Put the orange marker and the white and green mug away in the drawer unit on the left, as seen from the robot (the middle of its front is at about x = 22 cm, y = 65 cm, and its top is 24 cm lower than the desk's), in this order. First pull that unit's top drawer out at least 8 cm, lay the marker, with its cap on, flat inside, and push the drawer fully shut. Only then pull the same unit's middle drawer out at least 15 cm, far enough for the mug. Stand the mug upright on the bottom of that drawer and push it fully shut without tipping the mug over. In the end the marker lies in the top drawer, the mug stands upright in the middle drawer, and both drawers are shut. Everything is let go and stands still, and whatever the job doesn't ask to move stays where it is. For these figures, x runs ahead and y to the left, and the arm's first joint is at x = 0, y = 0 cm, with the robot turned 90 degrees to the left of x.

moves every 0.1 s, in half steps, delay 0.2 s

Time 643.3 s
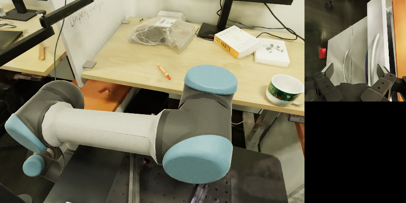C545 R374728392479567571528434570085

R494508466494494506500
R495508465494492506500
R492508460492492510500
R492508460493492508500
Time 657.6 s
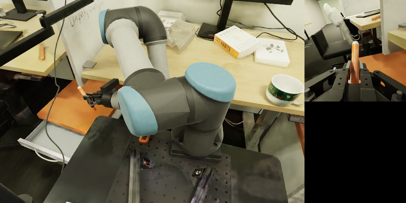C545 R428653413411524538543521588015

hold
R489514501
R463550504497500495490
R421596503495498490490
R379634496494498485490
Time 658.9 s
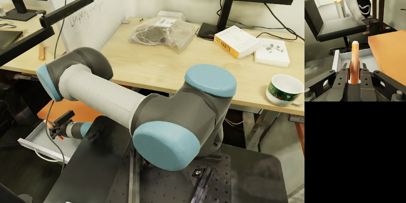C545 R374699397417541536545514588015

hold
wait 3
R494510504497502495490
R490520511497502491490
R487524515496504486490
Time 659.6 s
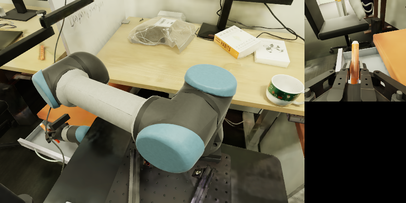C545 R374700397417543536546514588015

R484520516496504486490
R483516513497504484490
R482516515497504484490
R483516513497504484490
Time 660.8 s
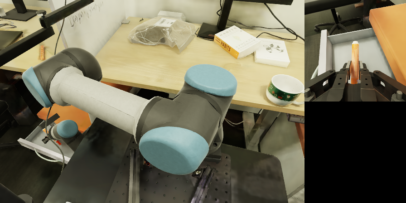C545 R368716403440572536555504583015

R489522507497502484490
R492518506496500488490
R494512504497500491490
R495506503497500495490
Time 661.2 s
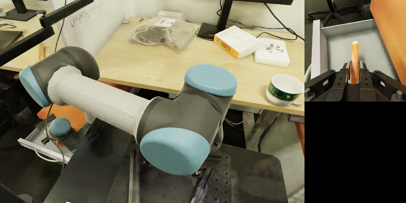C545 R367720403448578535556500583015

R494502504499500496490
R494498504501500498514
R497496503500500500512
R494492504501500503512
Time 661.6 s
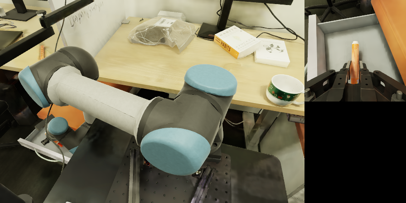C545 R367723403451580533556500583020

R495494503
R497496503
R499496502
hold
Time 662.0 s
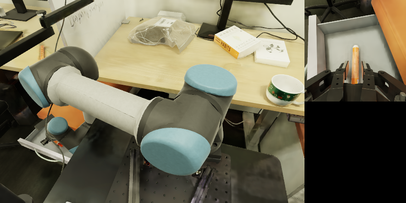C545 R367722403450580534556500583027

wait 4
R499492502
R502486501503500505500
R503474499509500511500
R505466497511500516500
R508458490520498521500
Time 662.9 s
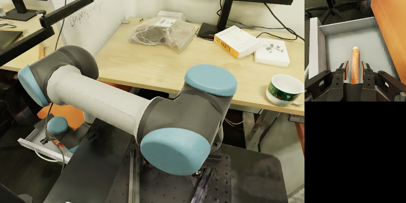C545 R367719404447577535556500583027

R510454482527494526500
R508446469536494525473
R506444458537496523473
R498436436538500519476
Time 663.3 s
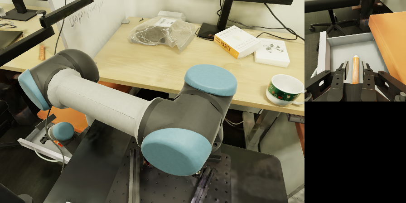C545 R367709402435561545554495584024

R492432422539502517491
R494426405539504515500
R499424401539506517500
R513426399534508520500
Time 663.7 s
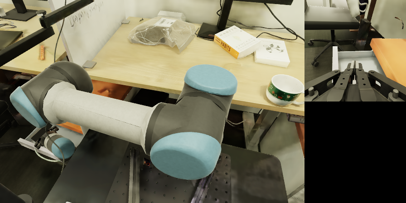C545 R366694387429537560557479579002

R518430403529508520499
R516462438515506511499
R507488473505502504499
R503508497
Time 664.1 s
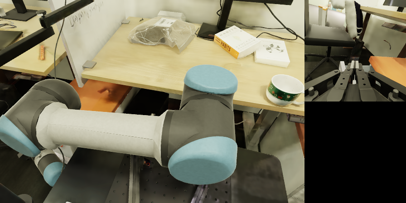C545 R368682373429519568563473573002

R501504498
R503504499
R503504499
R503504499
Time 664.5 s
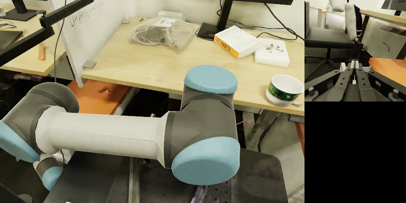C545 R368683372429520568563473573002

hold
R499510497499500496499
R491528495497498489499
R484554492497496478499
R478578491494494468499
R477598486492494460499
R480610483490494454499
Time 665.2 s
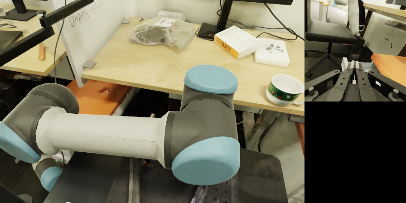C545 R365693371432532566556466575002

R486616479489492452499
R494614479489492452499
R503606478489494456499
R509592480490496461499
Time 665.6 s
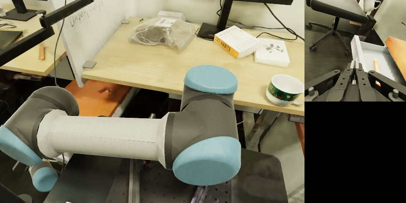C545 R363712368441554560543458580002

R510572482491496470499
R506544487494496481499
R500518494498498493499
R499504497
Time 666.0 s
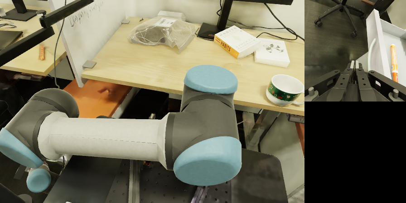C545 R365726365452568556532455583002

hold
hold
hold
R501494503
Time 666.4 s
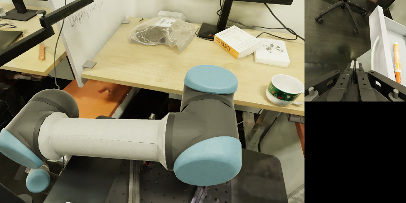C545 R365726365452568556532454583002

R502488507
R503482509
R503486516
R504490520
R501494522
R501494517
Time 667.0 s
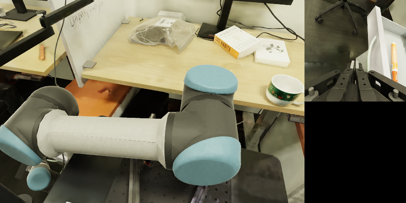C545 R366724367453568555531454583002

R501494515
R503494516
R504494520501502498499
R504494525501502496499
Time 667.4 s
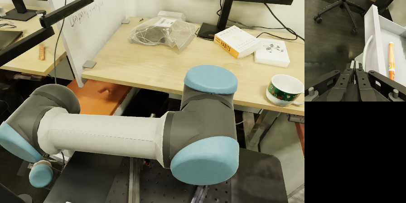C545 R367724369452568555531454583002

R506496527502504494499
R506496525504504495499
R506496527505506491499
R506494527506506489499
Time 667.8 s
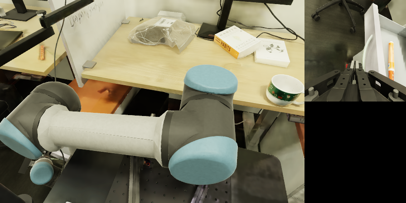C545 R368725372455569556531453583002

R507496530504506487499
R505494529504506489499
R505494529506506489499
R505494529506508489499
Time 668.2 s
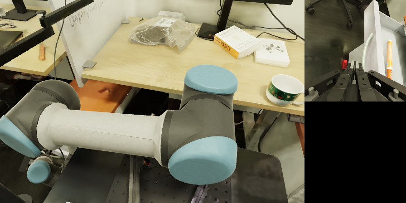C545 R370725376463571560529448580002

R506494532506508489499
R505494529505508491499
R505494529505508491499
R505494529506508489499
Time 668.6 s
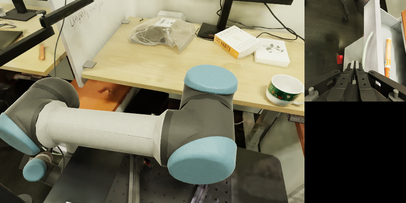C545 R372725380470572563529444577002

R504494531506508489499
R505494529506508489499
R505494529506508489499
R505494529506508489499
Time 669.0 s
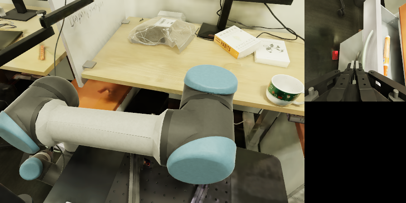C545 R373725383477571566528440575002

R504494531506508489499
R505494529505508491499
R505494529505508491499
R503492528505510491499
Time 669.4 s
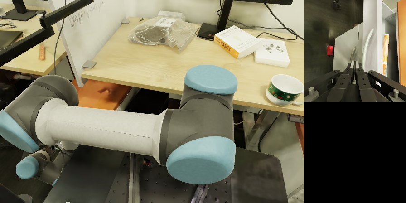C545 R374726387485571569526436572002

R504494531506510489499
R504494531505510491499
R504492531507508492499
R504494531507508492499
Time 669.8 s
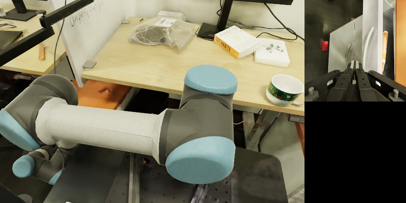C545 R376726391494569572525431568002

R504494531507508492499
R505496529505510491499
R507496530505510491499
R507496530507510492499
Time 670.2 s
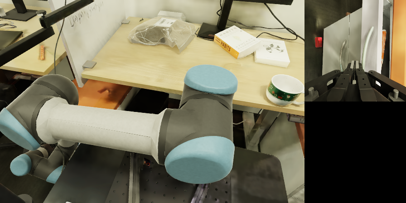C545 R377726395502567574524428565002

R507494530507510492499
R507494530507510492499
R507496530505510491499
R506496532507510492499
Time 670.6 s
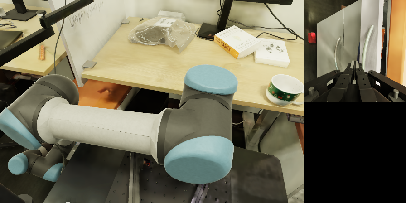C545 R379726398509565576523425562002

R507496530507510492499
R507496530507510492499
R507496530504506493499
R507496530503504497499
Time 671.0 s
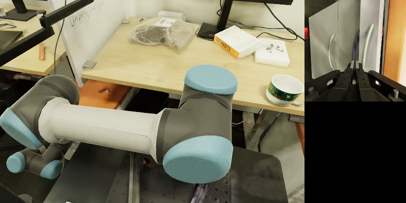C545 R380726402518561577521421558002

R509496530
R508496528503504499499
R506496525
R506496521
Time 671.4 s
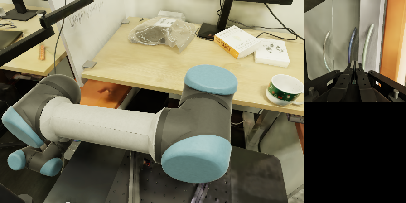C545 R381726406519560577521420557002

R504496518
R503496516
R504496514
R504496514
